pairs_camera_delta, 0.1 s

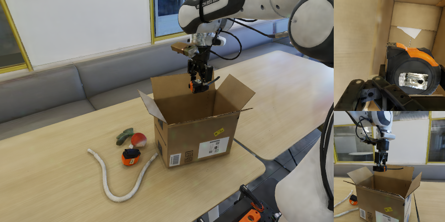R 129 -101 862, -1 90 44, -43 -40 81, 70. Camera 790, 0 -82 -58

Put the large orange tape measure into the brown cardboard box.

position x=+7 y=-13 z=+7 rotation rx=-0.7 ry=+0.4 rz=-1.3 grip=-40
